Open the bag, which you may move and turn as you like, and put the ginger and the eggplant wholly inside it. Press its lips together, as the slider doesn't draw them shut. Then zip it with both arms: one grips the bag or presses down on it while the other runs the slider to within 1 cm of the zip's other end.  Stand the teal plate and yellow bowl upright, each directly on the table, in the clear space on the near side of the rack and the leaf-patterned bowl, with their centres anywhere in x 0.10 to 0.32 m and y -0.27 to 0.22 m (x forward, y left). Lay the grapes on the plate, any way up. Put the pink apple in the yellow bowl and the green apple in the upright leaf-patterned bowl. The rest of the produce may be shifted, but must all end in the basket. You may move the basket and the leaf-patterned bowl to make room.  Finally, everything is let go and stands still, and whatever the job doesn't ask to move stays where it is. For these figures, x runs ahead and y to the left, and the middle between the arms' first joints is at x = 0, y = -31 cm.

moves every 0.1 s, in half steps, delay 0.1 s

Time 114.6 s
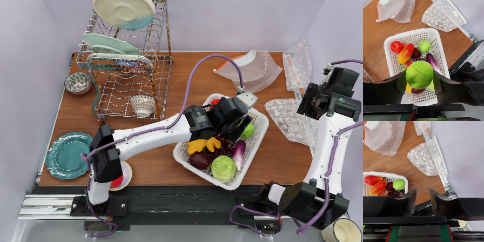C561 R608679359525578558592500460038 L544689351553565554572500430063

L502506499
L500506500
L500506500
L500506500
L500506500
L482504495
L462504490497502503490
L435502484497504505490
L417480480496506501490
L397462476498506499490
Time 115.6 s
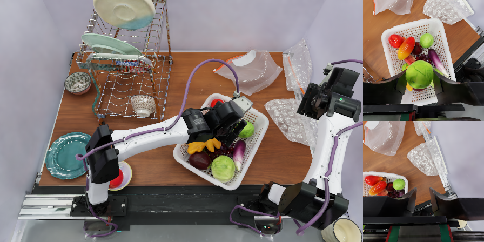C561 R608679359525578558592500460038 L539695349550570552571502430063

L387456470497508497490
L371468465496510501490
L359484460493512506490
L347496461490510509490
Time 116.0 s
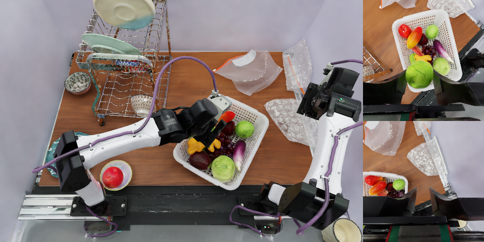C561 R608679359525578558592500460038 L521689345552569550569500428063

L341504461489508512490
L330514466486494515490
L321522467482484516490
L315534473478470519490
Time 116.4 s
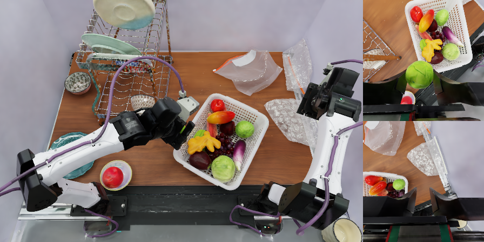C561 R608679359525578558592500460038 L493687342548572550572499431063

L310544476476462519490
L312548478475458520490
L316550477474458518490
L335546477473458516490
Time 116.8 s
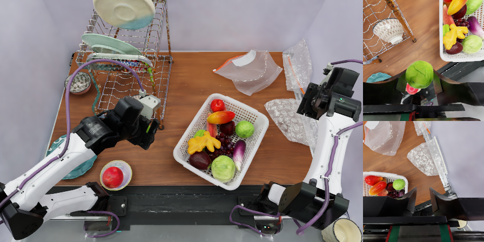C561 R608679359525578558592500460038 L467690342534577554585499448063

L351542475475462514490
L370538476478460509490
L381534477483456505490
L388530479486452502490
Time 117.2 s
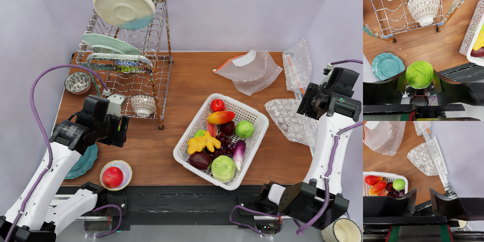C561 R608679359525578558592500460038 L439695342512582556598501478063

L392526481487452500490
L399524490487452498490
L405524496489454497490
L409526516491462496490
